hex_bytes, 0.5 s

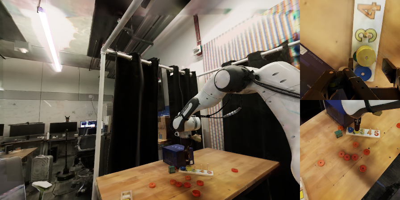R 245 315 888, 2 100 1, -37 2 -93, 46. Camera 379, 1 -14 99, 100 5 0

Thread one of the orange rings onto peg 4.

6C092F76A8B18AF3B3727
